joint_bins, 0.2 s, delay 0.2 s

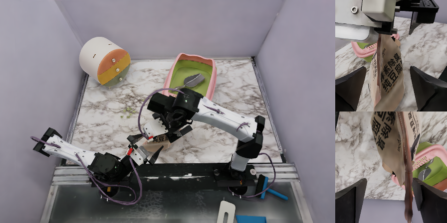R joints 69 100 113 -90 5 -55, 158 -18 256, 15 17 -97, 81 54 22, 80. L joints -112 31 18 25 -64 23, 82 75 251, 69 -72 8, -69 -69 -22, 80. Camera -175 10 951, 49 1 -87, -1 -100 -2

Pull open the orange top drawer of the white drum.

108 116 128 127 125 109 228 129 130 171 46 114 97 225
